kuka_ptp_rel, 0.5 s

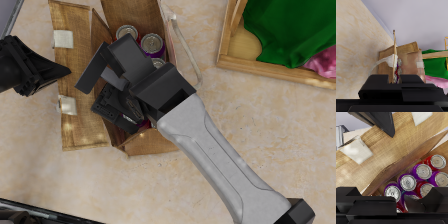R joints 51 133 134 -64 -13 -22, 311 110 141, 11 48 -87, 97 -25 -1, 69. L joints 12 72 57 -25 33 -41, 340 259 206, 74 -39 -54, 24 -60 76, 2. Camera 147 -3 762, 27 6 -96, 22 -98 0

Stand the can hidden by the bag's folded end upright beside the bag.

R: PTP_REL {A1 -0.02, A2 -1.60, A3 -8.05, A4 6.45, A5 -0.01, A6 -0.02}
R: GRIP(68.2)
L: GRIP(0.0)
